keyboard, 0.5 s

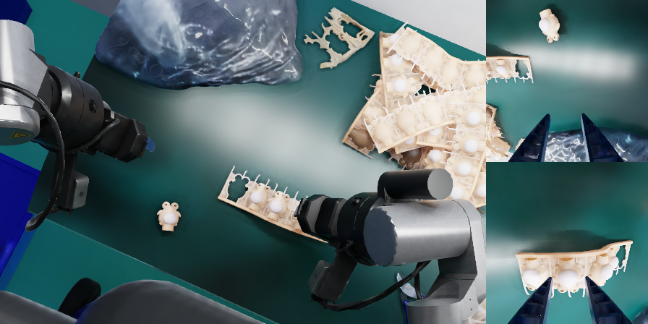R 100 1011 80, -37 92 11, -87 -39 31, 34. L -147 948 183, 37 92 -7, -84 37 39, 32. Camera 1073, 0 99 16, 100 0 0

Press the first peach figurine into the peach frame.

R> d9 r23 s2 q1 x1 L> d12 f12 s23 q3 j8 z8
